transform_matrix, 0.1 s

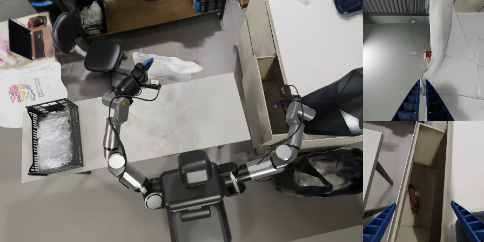R 409 -679 218, 56 -14 -82, 9 -97 22, 100. L 609 77 618, 72 -68 -17, -12 12 -99, 9. Camera 11 -3 1570, 27 -1 -96, -18 -98 -4
right matrix: 0.822 0.090 0.563 0.409 0.199 -0.970 -0.137 -0.679 0.534 0.225 -0.815 0.218; gripper: 0.100
left matrix: -0.686 -0.120 0.717 0.609 -0.727 0.121 -0.676 0.077 -0.006 -0.985 -0.170 0.618; gripper: 0.009

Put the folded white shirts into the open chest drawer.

right matrix: 0.822 0.090 0.563 0.409 0.200 -0.970 -0.137 -0.679 0.534 0.225 -0.815 0.218; gripper: 0.101
left matrix: -0.736 -0.120 0.667 0.595 -0.677 0.128 -0.724 0.064 0.002 -0.984 -0.176 0.614; gripper: 0.000
